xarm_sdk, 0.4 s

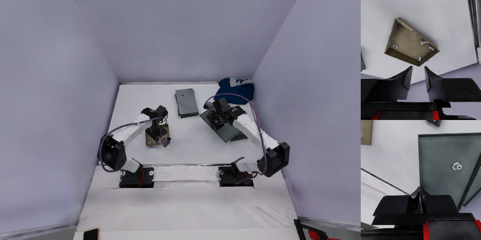R 240 -166 166, 31 27 -91, 60 -80 -4, 2. L 229 204 122, -1 1 -100, -73 68 2, 37. Camera -167 40 969, 50 -1 -87, -1 -100 0
right.set_servo_cartesian([240.3, -166.1, 165.6, -177.6, -24.3, 35.8])
right.set_gripper_position(17)
left.set_servo_cartesian([228.9, 204.4, 122.4, 179.1, 0.0, -133.0])
left.set_gripper_position(351)

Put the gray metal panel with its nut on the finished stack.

right.set_servo_cartesian([284.2, -228.6, 166.3, -179.7, -23.0, 25.3])
right.set_gripper_position(0)
left.set_servo_cartesian([228.9, 204.4, 122.6, 179.2, 0.0, -133.1])
left.set_gripper_position(355)
